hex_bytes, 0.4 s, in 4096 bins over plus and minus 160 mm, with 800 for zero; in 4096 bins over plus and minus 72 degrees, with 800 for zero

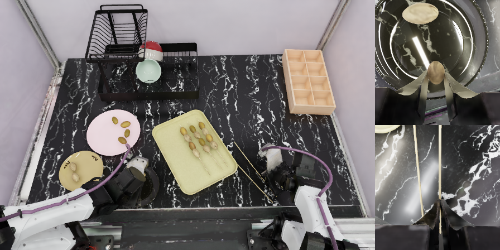R 261 933 350, -35 77 53, 82 -1 57, 1. L -186 930 302, 18 84 51, 94 0 -34, 22. Camera 956, -1 85 53, 100 1 0

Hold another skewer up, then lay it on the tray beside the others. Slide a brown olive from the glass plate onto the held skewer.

82B7C87748177CE82AFFF7DE7D27AA8117DB818C46
